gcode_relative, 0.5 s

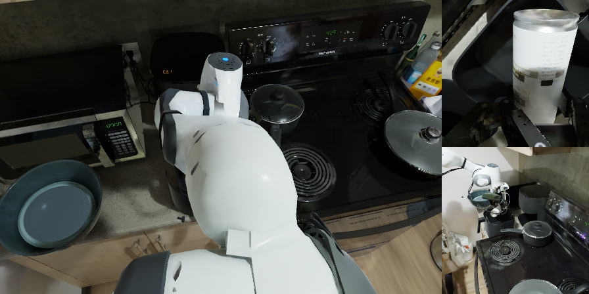R 614 -107 194, 9 11 -99, -71 71 1, 53. Camera 139 -34 887, 56 -13 -82, -23 -97 0

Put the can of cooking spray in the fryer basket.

G91 G1 X-1.5 Y-0.1 Z-57.4 A-0.4 B-0.1 C0.5 S13.0
